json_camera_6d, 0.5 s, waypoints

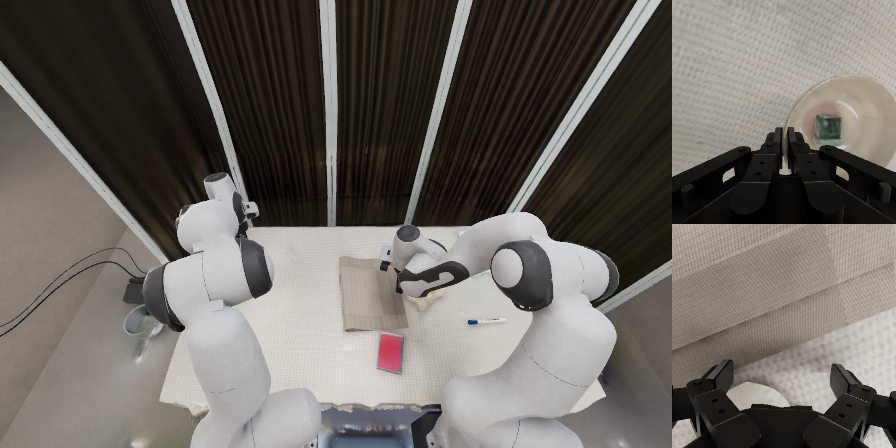R 261 221 1160, 13 59 80, 34 -78 52, 85. L -337 96 1125, 9 73 68, 39 60 -70, 4. Camera 1067, -3 -64 -77
{"right": {"position": [0.261, 0.221, 1.160], "rotation": [-0.931, -0.205, 0.301, 0.341, -0.780, 0.524], "gripper": 0.085}, "left": {"position": [-0.337, 0.096, 1.125], "rotation": [0.915, -0.330, 0.233, 0.394, 0.599, -0.697], "gripper": 0.004}}

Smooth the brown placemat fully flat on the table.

{"right": {"position": [0.257, 0.220, 1.177], "rotation": [-0.927, -0.218, 0.305, 0.353, -0.781, 0.515], "gripper": 0.085}, "left": {"position": [-0.337, 0.096, 1.125], "rotation": [0.915, -0.330, 0.232, 0.393, 0.599, -0.698], "gripper": 0.000}}
